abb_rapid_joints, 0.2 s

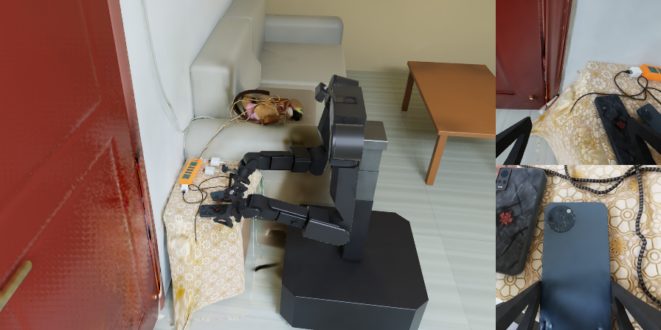R joints -12 0 20 -88 -13 0 66, 447 -40 21, 46 32 -83, 37 -92 -15, 71. L joints -1 -4 2 105 18 -2 -39, 455 202 114, 90 -17 -40, -8 -97 22, 99. Camera 162 1500 1239, 11 -82 -56, -99 -14 0
T_ROB_R: MoveAbsJ [-12.0,0.4,19.9,-88.0,-13.3,0.4,66.1], vmax, fine, tool0;
T_ROB_R: g_MoveTo 71.1;
T_ROB_L: MoveAbsJ [-1.1,-4.4,2.0,104.8,18.2,-2.5,-38.9], vmax, fine, tool0;
T_ROB_L: g_MoveTo 99.3;

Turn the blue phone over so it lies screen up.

T_ROB_R: MoveAbsJ [-13.2,0.1,16.4,-89.2,-21.5,-0.1,65.1], vmax, fine, tool0;
T_ROB_R: g_MoveTo 56.0;
T_ROB_L: MoveAbsJ [1.7,-2.7,3.2,102.9,26.0,-2.7,-42.8], vmax, fine, tool0;
